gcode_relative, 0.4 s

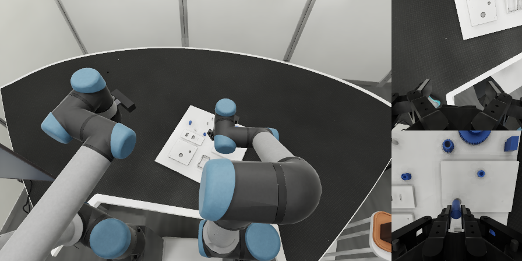R 426 -137 81, -1 0 -100, -44 -90 0, 15. L 328 246 327, 0 0 -100, -67 -75 0, 85. Camera -84 -46 1051, 52 2 -86, 2 -100 -2

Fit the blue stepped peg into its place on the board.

T1 G91 G1 X-16.4 Y139.6 Z-6.5 A0.0 B0.0 C0.0 S0.3
